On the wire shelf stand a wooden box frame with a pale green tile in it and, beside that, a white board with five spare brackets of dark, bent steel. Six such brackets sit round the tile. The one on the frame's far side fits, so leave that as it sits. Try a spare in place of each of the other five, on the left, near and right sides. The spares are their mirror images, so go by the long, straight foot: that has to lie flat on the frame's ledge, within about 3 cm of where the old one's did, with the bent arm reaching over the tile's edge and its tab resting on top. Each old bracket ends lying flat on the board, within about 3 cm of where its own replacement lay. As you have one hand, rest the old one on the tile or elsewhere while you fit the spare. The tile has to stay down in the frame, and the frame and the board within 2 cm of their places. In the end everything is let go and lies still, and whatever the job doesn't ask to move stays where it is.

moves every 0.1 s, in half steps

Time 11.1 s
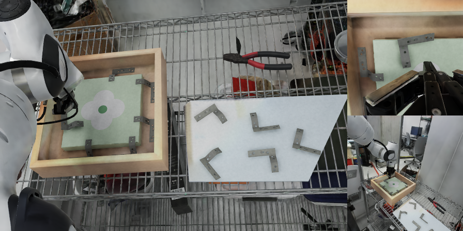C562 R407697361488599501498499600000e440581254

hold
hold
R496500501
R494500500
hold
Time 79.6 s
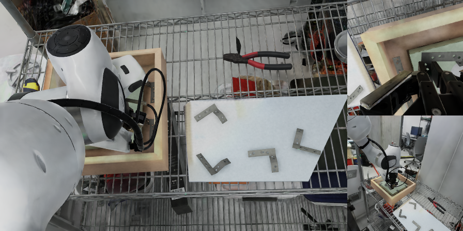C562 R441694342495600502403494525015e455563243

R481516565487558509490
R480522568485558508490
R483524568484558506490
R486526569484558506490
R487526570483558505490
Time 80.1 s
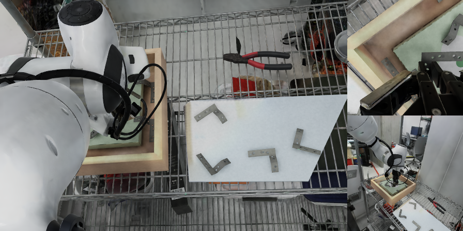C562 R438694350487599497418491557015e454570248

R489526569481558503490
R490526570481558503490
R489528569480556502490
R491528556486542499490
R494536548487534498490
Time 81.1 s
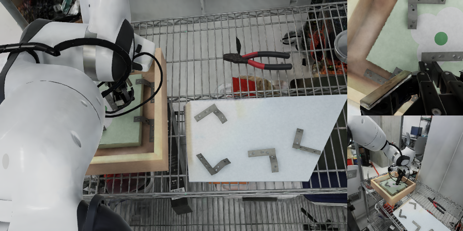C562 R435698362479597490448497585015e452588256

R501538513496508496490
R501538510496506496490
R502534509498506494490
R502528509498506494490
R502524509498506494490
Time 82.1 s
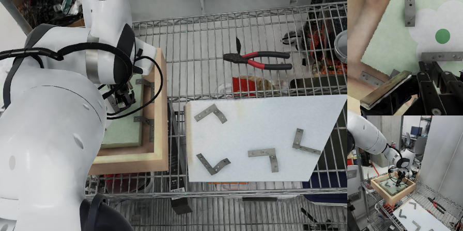C562 R435703363480597490450499587015e451593258

R501506504
hold
R503496500
R504496499
R502498496
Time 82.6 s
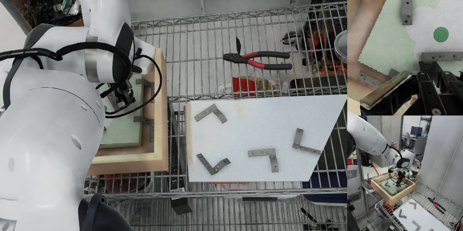C562 R435704364481598490451500587015e450594258

R502498496
R502500496
R502500496
R502500496
R502500496
R502500496
R499500496
R499500496
R499498496
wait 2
R499496499
R499496499
R499496499500498500525
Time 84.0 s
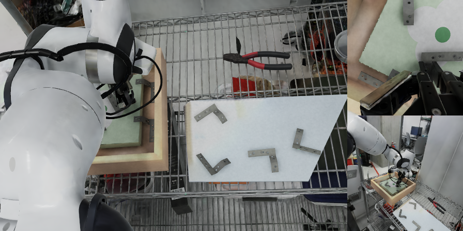C562 R435704363481598489451500587015e450594258

R500494500500498500525
R500484500500498500525
R501474499500498500517
R498462494501498499508
R494452487500498497500
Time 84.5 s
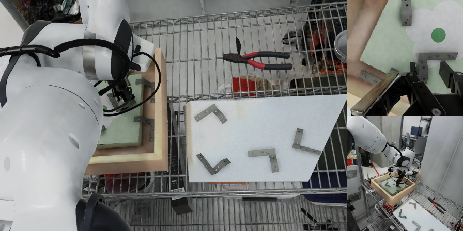C562 R435700364481598490451499587040e450591257

R474464464503498489510
R456480445507500481510
R451496439511500477508
R446508433513500472500
R456512435513500472500
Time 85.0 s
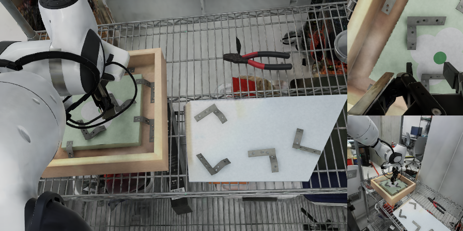C562 R426697356489599493449500586050e445579253

R468510440513502475500
R477508453513502478500
R489512470509502484500
R498516486508502488500
R503518497508502491500
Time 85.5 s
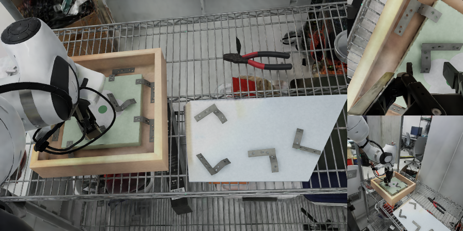C562 R420700347498600496449503586050e439571249

R505520506509502492500
R504516510507502493500
R502516514509502495500
R500516518507502496500
R500518518507502496500
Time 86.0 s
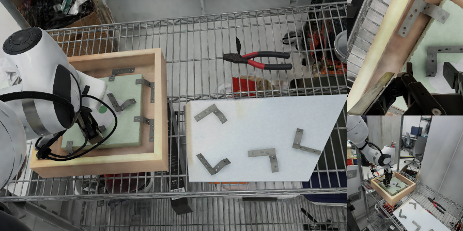C562 R421703345499600497449502586050e438571249

R500518521506502495500
R499516523506500495500
R497514524507500496500
R499512525507500496500
R499512525507500496500
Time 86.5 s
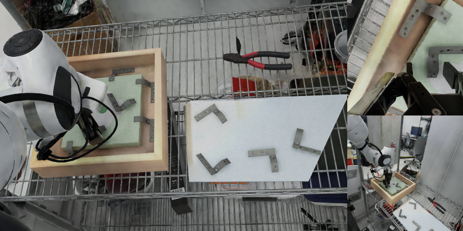C562 R421704345500600497449502586050e438571249

R499512525506500495500
R497512521504502496500
R498510518
R498506515
R501502513
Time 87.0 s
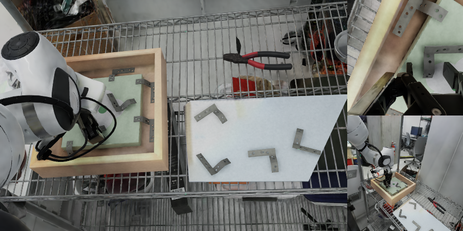C562 R420705347502600500450501587050e437573250

R501500507
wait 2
R502498496
R500498494
R500498494
R500498494
R500498494
R500498494
R500498494
R500498494
R500498494
R500498494
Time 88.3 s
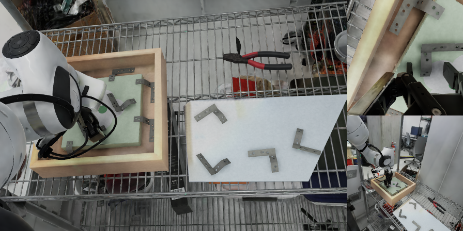C562 R421705348502600500450501587050e437574250

R500498497
hold
hold
hold
R499498499500500500460
R499498499500500500460
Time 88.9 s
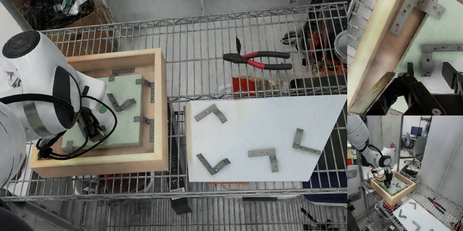C562 R421706348502600499450501587043e437574250

R499498499500500500460
R499498499500500500462
R499486499500500500472
R500476500500500500481
R501460499500500500485
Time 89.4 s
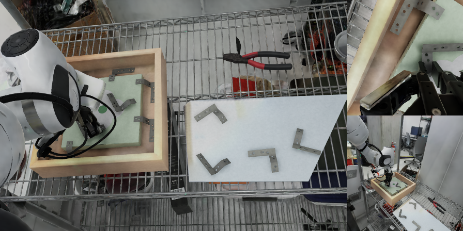C562 R421704348502600499450501587015e437573250

R500448497500500500485
R500458497500500500485
R500474494
R500490492
R500502492
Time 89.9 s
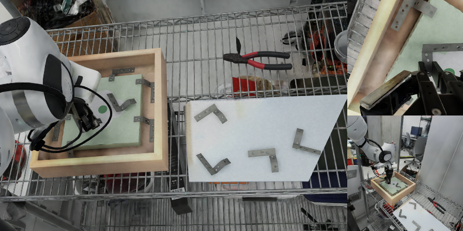C562 R421698349502600500450501587015e437570248

R500504492
R500502494
hold
hold
hold
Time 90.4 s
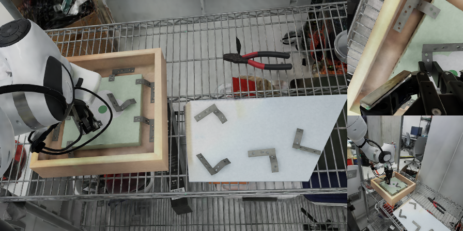C562 R421698348502600499450502587015e437570248

hold
hold
hold
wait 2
R527496503501494501490
R556490503501490501490
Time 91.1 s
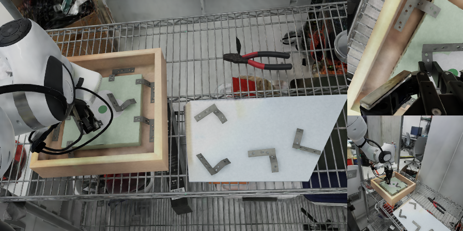C562 R422698348502600499450502587015e438569248

R576486504501486501490
R590482505501482501490
R592480504501480501490
R591480502501478501490
R566484502501482501490
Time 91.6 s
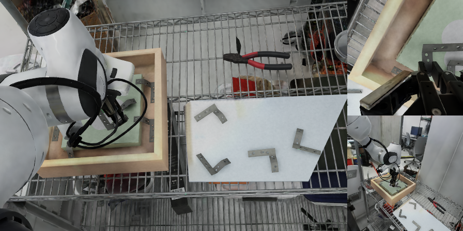C562 R439695349501600500444501583015e445567247

R568488501500482500490
R571490501500480500490
R582490502500478500490
R568492501500482500490
R572494503500482500490
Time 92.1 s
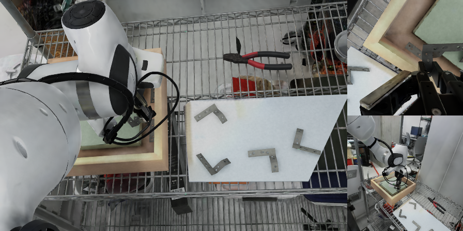C562 R454693349501600500437501578015e451566246

R575496503500480500490
R585498505500478500490
R569500505500480500490
R575500509500480500490
R577502512500480500490
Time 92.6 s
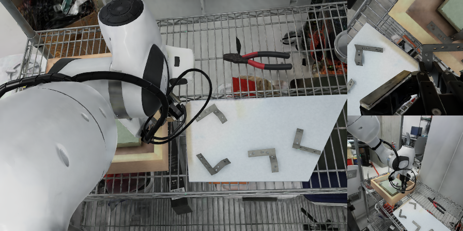C562 R468692348501600500431500572015e457566245

R587502516499478499490
R571504517499482499490
R574516520497482500490
R578528519497480500490
R587536519497478500490
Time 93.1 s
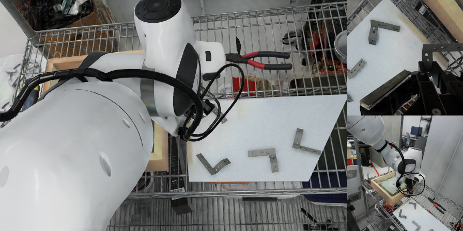C562 R482692348501600501425500566015e463567244

R573534518497482500490
R575536519497482500490
R578538522497480500490
R587542522496478498490
R571538520496482498490
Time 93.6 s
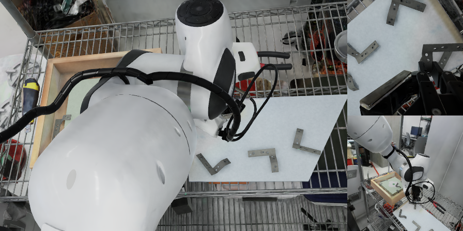C562 R496697348501600502419500559015e469573246

R575540519494482500490
R578542519496480501490
R588542521497480500490
R575538519497482500490
R578540519496482498490
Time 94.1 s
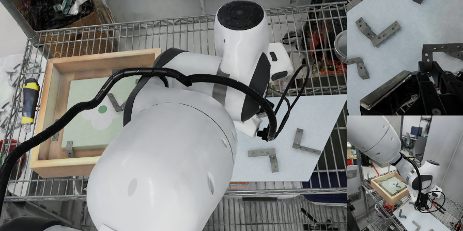C562 R510702349501600502415500553015e475580247

R578542519494480500490
R578542519496480498490
R571540520497482500490
R558544518497486500490
R546546515497486500490
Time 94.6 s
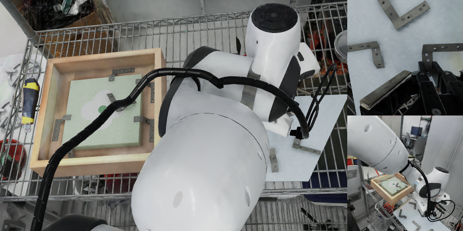C562 R522706350501600501412500547015e481588248

R535544515496488498490
R528542513496488498490
R523536511496490498490
R518534511496492498490
R515532508496492498490
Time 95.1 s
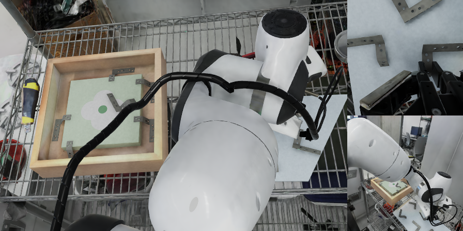C562 R526711351501600502411500545015e482595249

R511534506496492498490
R510534505496492498490
R508530503496494498490
R507524505497494500490
R508518506497494500490
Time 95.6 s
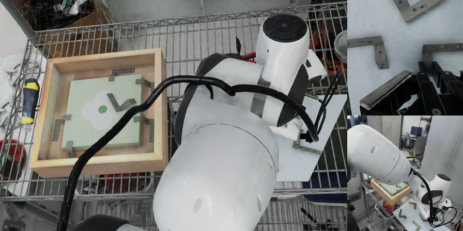C562 R526714351500600501410500545015e483598250

R508514506497494500490
R507514505496494498490
R505514503496492498490
R505512506497494500490
R507506507
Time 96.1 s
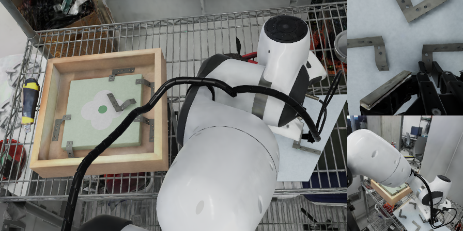C562 R527716351500600500409500543015e483600250

R505498509
R502498506
hold
hold
hold
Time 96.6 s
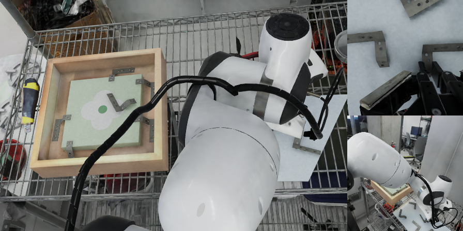C562 R527716352500600500409500542015e483602250

hold
R499498499499500499525
R499498499499500499525
R499486499499500499524
R500476497500500500516
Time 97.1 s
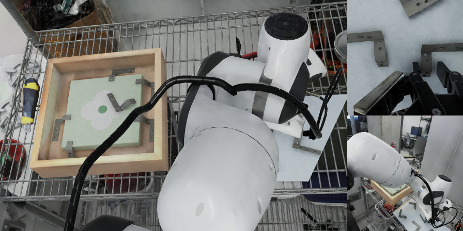C562 R527716352500600500409500541036e483602250

R503460495499500499507
R506444489
R523450463491496502510
R540460437487492506510
R543476435487492506508
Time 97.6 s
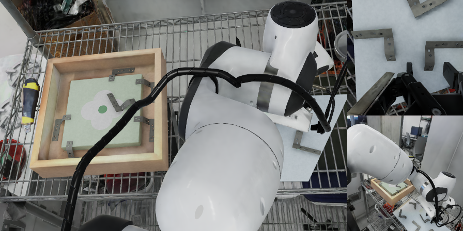C562 R530710350500600497408501539050e484599249

R549490432488492508500
R542500439488492508500
R534502445488490508500
R527502458490492506500
R519510473494494505500
